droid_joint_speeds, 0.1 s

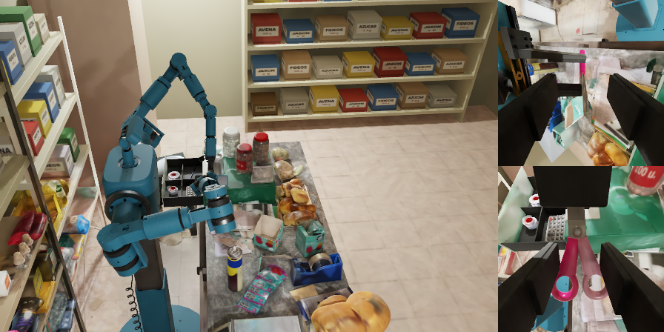R joints 13 91 151 104 69 -13 -143, 321 134 234, -3 74 -67, 100 -2 -6, 35. L joints 140 -54 -116 -114 2 -31 3, 321 174 264, -6 -67 -74, -5 74 -67, 44. Camera 341 -1552 1530, 8 81 -58, 100 -9 0

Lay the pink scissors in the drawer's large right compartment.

[0.00, 0.00, 0.00, 0.00, 0.00, 0.00, 0.00, 0.62, 0.00, 0.00, 0.00, 0.00, 0.00, 0.00, 0.00, 1.00]
